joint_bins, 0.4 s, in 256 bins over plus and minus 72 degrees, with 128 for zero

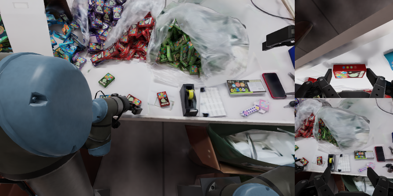R joints -73 -55 -110 -79 83 15, 378 -368 432, 47 -1 -88, -1 -100 1, 88. L joints -96 -116 -147 25 72 205, 433 48 12, 47 -33 -82, 58 81 1, 87. Camera 75 5 747, 46 -4 -89, -5 -100 2

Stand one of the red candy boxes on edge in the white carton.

128 128 128 128 128 128 255 128 128 128 127 128 128 219
